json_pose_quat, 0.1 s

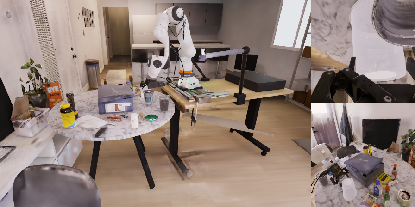R 370 -17 122, 8 -65 -75, 99 12 0, 84. Camera 779 1530 635, -28 -88 -39, -95 30 0
{"arm": {"position": [0.370, -0.017, 0.122], "rotation": [0.262, 0.622, 0.700, -0.233], "gripper": 0.084}}

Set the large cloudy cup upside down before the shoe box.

{"arm": {"rotation": [0.262, 0.622, 0.701, -0.233], "gripper": 0.088}}
